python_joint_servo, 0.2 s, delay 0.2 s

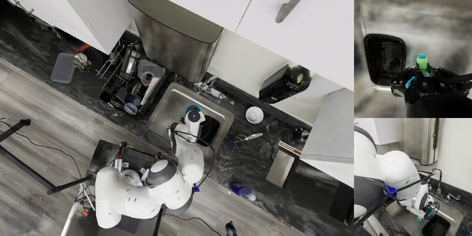R joints -67 51 33 -116 -58 149 13, 484 -260 87, -1 1 -100, 10 100 0, 29. Camera 304 -224 1346, 16 5 -99, 31 -95 0
arm.servo_j([-1.161, 0.895, 0.581, -2.029, -1.008, 2.595, 0.236])
arm.gripper.move(0.029)

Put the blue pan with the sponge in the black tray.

arm.servo_j([-1.281, 0.834, 0.620, -2.043, -0.935, 2.560, 0.141])
arm.gripper.move(0.000)
